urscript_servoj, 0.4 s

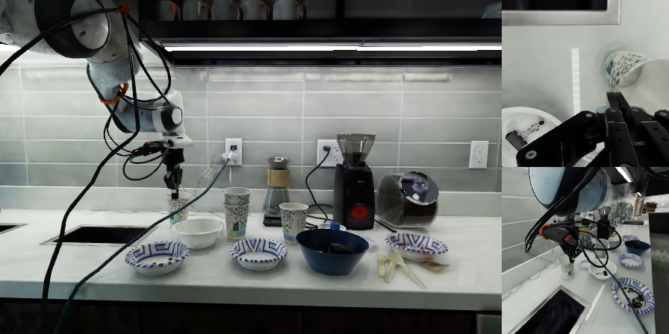R joints 28 32 22 -90 -14 126 87, 503 513 124, 6 9 -99, 54 83 10, 4. Camera 255 -408 319, 51 85 -10, 86 -51 1
servoj([0.4820, 0.5644, 0.3779, -1.5706, -0.2469, 2.1920, 1.5217])
rq_move(244)

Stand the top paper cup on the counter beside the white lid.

servoj([0.4820, 0.5663, 0.3770, -1.5674, -0.2470, 2.1902, 1.5217])
